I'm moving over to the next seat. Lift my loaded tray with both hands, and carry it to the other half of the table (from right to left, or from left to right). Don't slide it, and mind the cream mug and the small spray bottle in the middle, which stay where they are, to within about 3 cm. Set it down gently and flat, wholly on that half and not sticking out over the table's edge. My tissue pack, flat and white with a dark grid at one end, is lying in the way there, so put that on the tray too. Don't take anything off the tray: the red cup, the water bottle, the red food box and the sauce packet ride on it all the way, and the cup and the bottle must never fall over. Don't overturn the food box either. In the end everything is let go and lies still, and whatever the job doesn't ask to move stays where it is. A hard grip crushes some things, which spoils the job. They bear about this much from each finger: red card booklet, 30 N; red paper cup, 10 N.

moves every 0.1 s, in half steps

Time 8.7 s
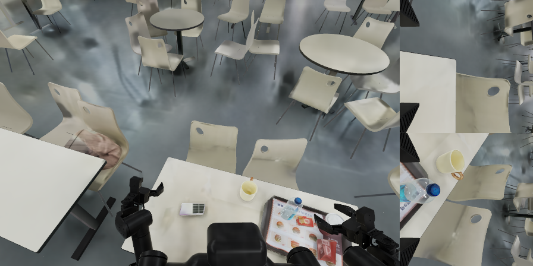C549 R627725334471559575593499537108e610737236 L430756391521555581596503473108e442755271

R491502506500496500500e503500504
R467504524500486502500e509502517
R435508545500472502500e516504534
R403514561500460502500e522506549
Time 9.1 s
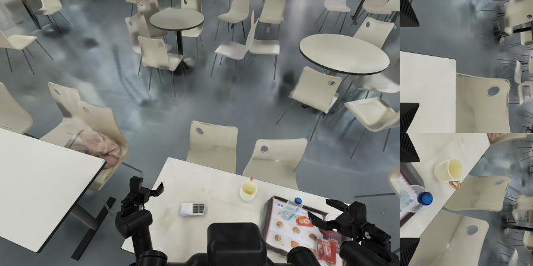C549 R618726340461559570587500549108e612737240 L430756391521555581596503473108e442755271

R377518565498452502500e526504559
R360520560498446502500e529502566
R350522547498442500500e528498568
R349526531495442497500e528496568
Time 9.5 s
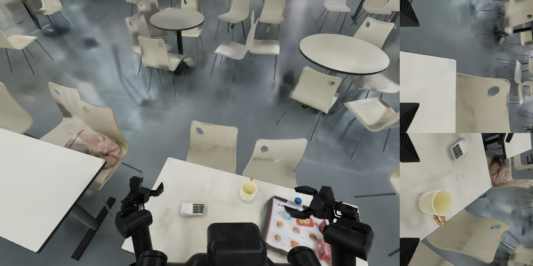C549 R591730350438560550563501577108e617738252 L430756391521555581596503473108e442755271

R359530515493446495500e527492566
R374530501493450495500e522490557
R397530491493458495500e518490546
R425526488495468495500e514492534
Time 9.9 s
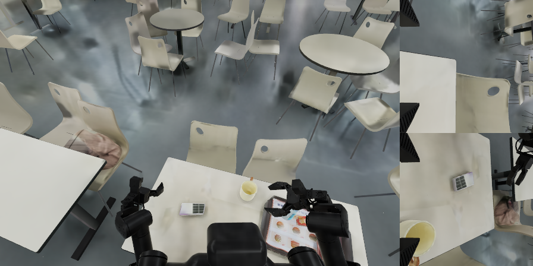C549 R568736350428564526536503593108e621736262 L430756391521555581596503473108e442755271

R456516491497482496500e508494521
R483506495498492498500e504498510
R496502499
hold
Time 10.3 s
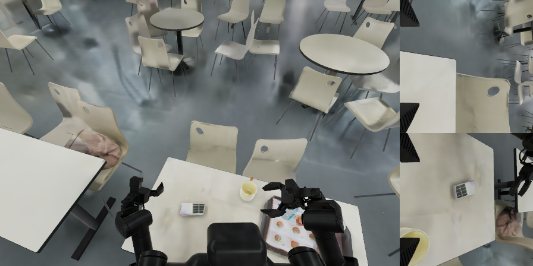C549 R564737350427565521530504595108e622736265 L430756391521555581596503473108e442755271

hold
hold
R497504505e498502500
R486512512498502502500e491508508
R469522523497502507500e482514515
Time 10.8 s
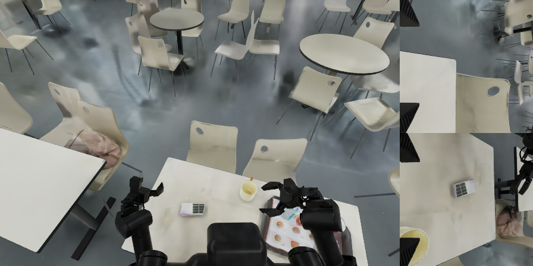C549 R562739351427565521531504595108e621737266 L430756391521555581596503473108e442755271

R451534533495500509500e472522525
R433546537494498511500e463526535
R412554541492496512500e456526542
R393562540491494508500e449526549
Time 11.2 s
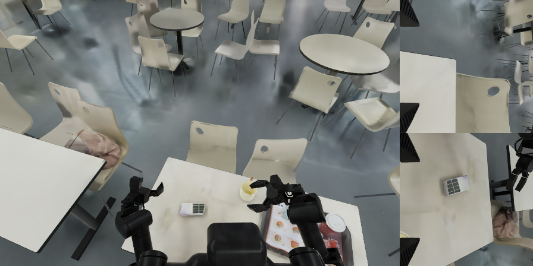C549 R549749360423561518531510595108e614741273 L430756391521555581596503473108e442755271

R374566535492492503500e444524556
R358568526494488501500e438522557
R350570513495484497500e437516559
R346570503497482492500e435512559
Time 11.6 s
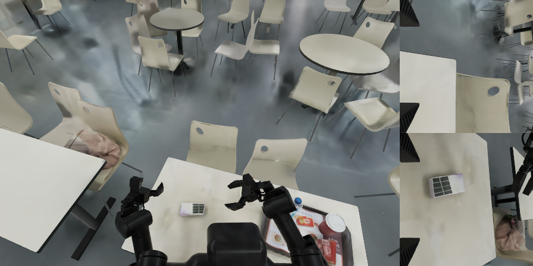C549 R522763365423563511524513596108e602745284 L430756391521555581596503473108e442755271

R347568493500482490500e437506559
R353562484504480487500e438502555
R370560475508480485500e441498550
R386554474509480482500e449494545
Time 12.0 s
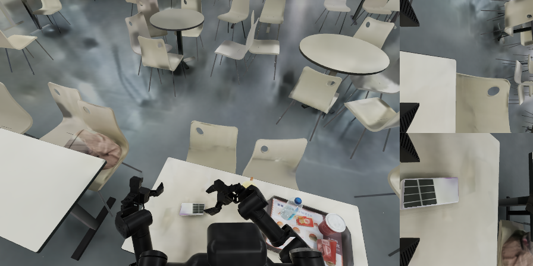C549 R495777363429570504514508599108e591745294 L430756391521555581596503473108e442755271

R406548473509482482500e454492540
R425536478510484486500e463492533
R448528482509488490500e473494521
R470516491507494493500e484496513
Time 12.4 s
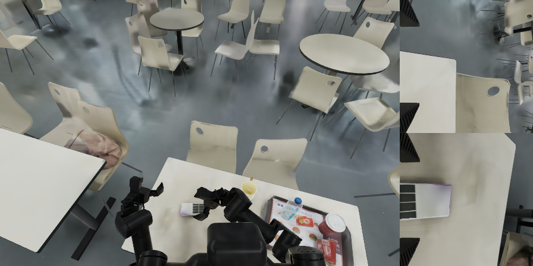C549 R482784359435576503505501600108e584744300 L430756391521555581596503473108e442755271

R487506494e493498505
R493500497
hold
hold
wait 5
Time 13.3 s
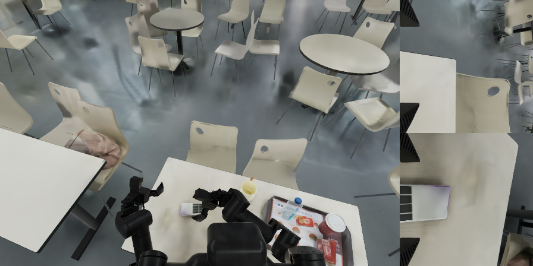C549 R481784358436577503504500600108e583744300 L430756391521555581596503473108e442755271

R502508502500500500460
R503516504500500500460
R505522503498500500460
R504516501498500500460
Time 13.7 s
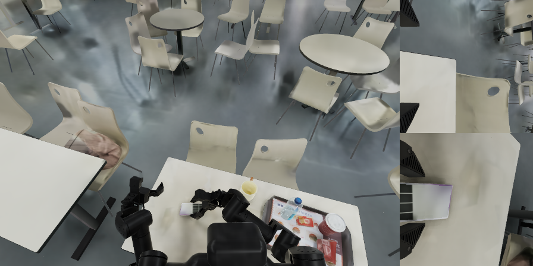C549 R481787359436577503504500600068e583744300 L430756391521555581596503473108e442755271

R504508501500502500477
R504490499500502500487
R504480497498500500495e511490516
R502470502e512486522
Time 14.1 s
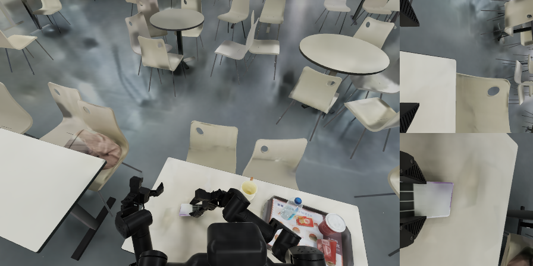C549 R481784359435576502504501600052e584743301 L430756391521555581596503473108e442755271

R505468505
R502468500
R500472498
R500484500
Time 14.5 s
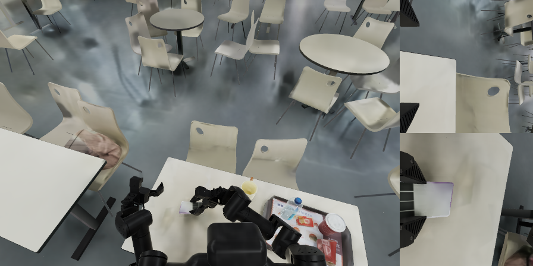C549 R482779359436577503504500600052e584742304 L430756391521555581596503473108e442755271

R500494500
hold
hold
R500496498e502502498
R499490494497500507500e504508487
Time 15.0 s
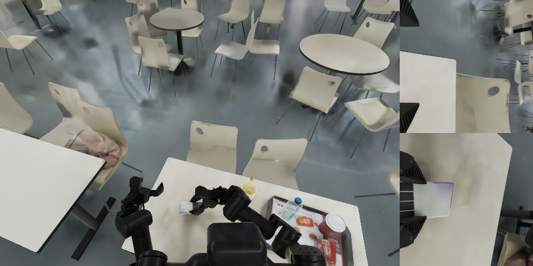C549 R481778359435576502504501600052e585742303 L430756391521555581596503473108e442755271

R498480490497500517500e507516468
R504470485494500525500e512524449
R516466487493502530500e515528435
R533462490495506531500e519528422
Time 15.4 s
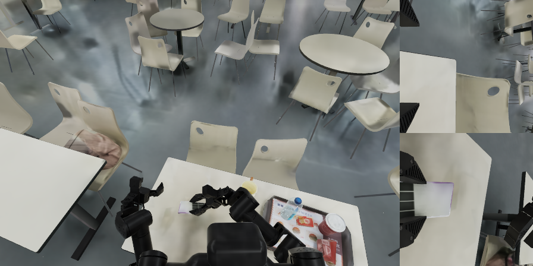C549 R482771356422563500503504600052e587746293 L430756391521555581596503473108e442755271

R555464491497508533500e523528407
R578468491499510531500e527524394
R602476491502512526500e527516384
R623482486508514521500e530508375
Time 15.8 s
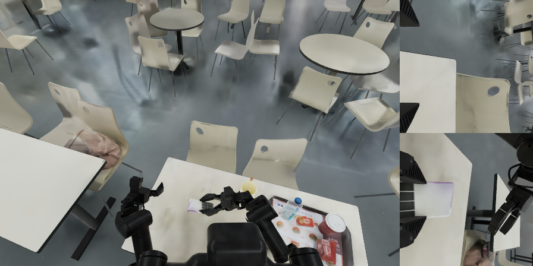C549 R497763354411545505507502600052e591750273 L430756391521555581596503473108e442755271

R642494474510516512500e533496369
R652504461513514504500e533484367
R655508446515510495500e533472369
R655512432514508488500e532460373
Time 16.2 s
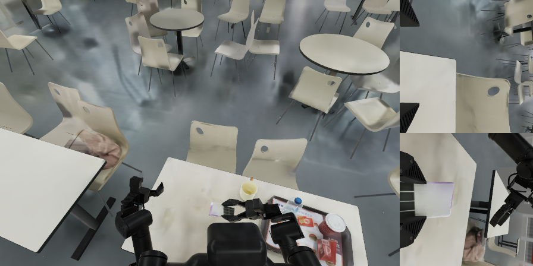C549 R526761345410542515513491599052e598747248 L430756391521555581596503473108e442755271

R647514421513506480500e531450381
R634512415512502474500e528442390
R619510411510496472500e527438404
R601508414507494470500e523438417
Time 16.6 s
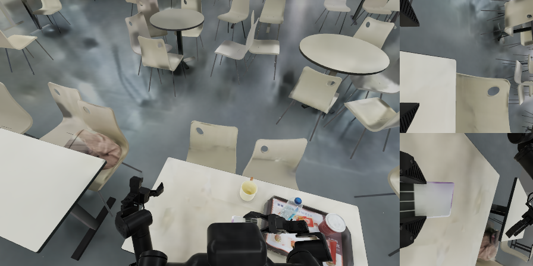C549 R550763328418555519509480598052e603737229 L430756391521555581596503473108e442755271

R585506423506494473500e519442430
R566502434504492475500e515448445
R550502449501492482500e512460462
R529500469500496488500e507476479
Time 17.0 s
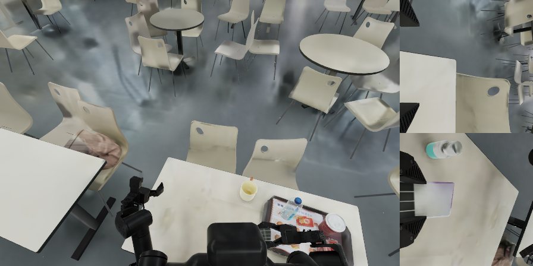C549 R562763317426565516501477597052e605728219 L430756391521555581596503473108e442755271

R514502488e502488489
R505500495
hold
hold
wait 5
